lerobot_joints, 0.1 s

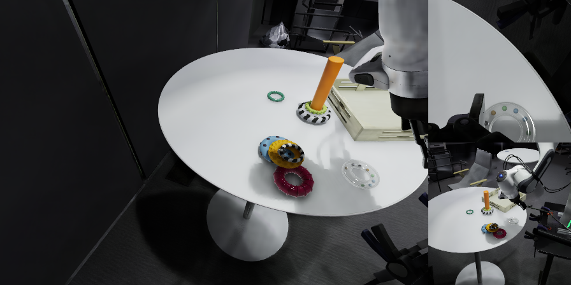R joints 13 4 9 -141 -24 116 -16, 359 56 157, -25 -50 -83, -83 55 -8, 88. Camera 282 521 439, 62 -30 -72, -42 -91 1
{"j1.pos": 13.0, "j2.pos": 3.6, "j3.pos": 9.3, "j4.pos": -141.1, "j5.pos": -24.1, "j6.pos": 116.1, "j7.pos": -15.8, "grip.pos": 100}

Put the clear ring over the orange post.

{"j1.pos": 15.7, "j2.pos": 14.3, "j3.pos": 10.7, "j4.pos": -135.9, "j5.pos": -33.8, "j6.pos": 117.5, "j7.pos": -17.2, "grip.pos": 100}
